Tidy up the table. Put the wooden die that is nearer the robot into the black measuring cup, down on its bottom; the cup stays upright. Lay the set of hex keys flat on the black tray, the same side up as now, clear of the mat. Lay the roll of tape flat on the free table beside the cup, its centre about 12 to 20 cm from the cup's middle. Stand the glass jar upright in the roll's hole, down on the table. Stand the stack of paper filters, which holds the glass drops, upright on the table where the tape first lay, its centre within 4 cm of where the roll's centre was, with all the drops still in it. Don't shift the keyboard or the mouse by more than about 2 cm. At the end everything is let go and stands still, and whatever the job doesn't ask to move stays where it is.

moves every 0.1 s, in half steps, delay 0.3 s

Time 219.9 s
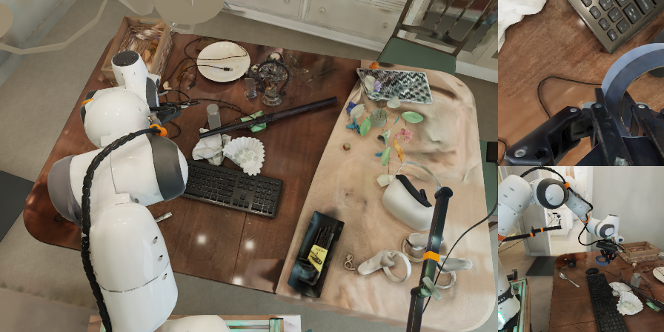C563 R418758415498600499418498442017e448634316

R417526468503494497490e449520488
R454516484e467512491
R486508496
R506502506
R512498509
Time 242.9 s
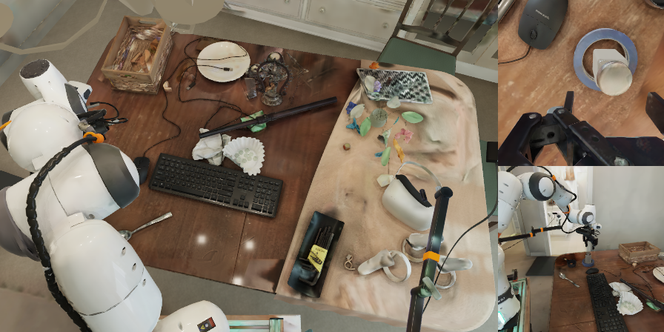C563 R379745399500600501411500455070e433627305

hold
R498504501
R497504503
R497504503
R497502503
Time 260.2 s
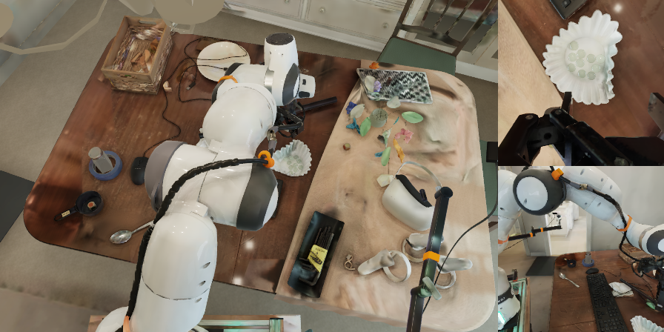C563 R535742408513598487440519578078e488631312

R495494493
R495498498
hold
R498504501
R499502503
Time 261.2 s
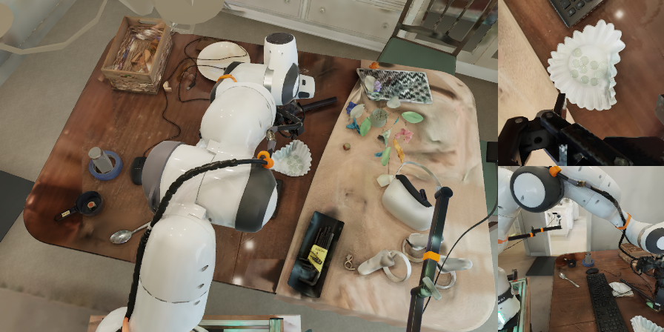C563 R534740406512598485439519577085e488629311

R503500503
R503500503
R503500503
R503500503
R503500503
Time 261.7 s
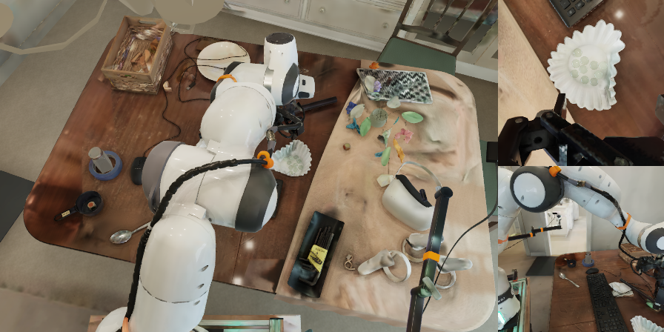C563 R534740406512598485439519577085e488629311

R501500504
R501500504
R501500504
R501500504
R501500504
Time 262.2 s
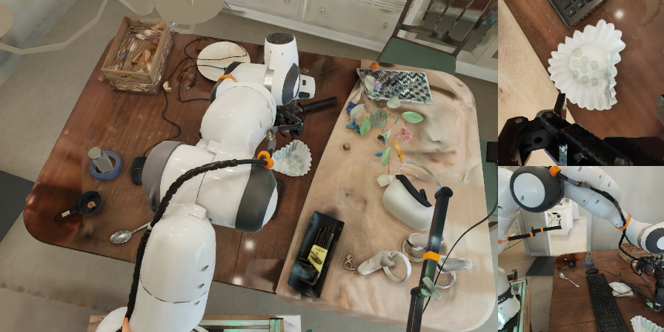C563 R534740406512598485439519577085e488629311

done
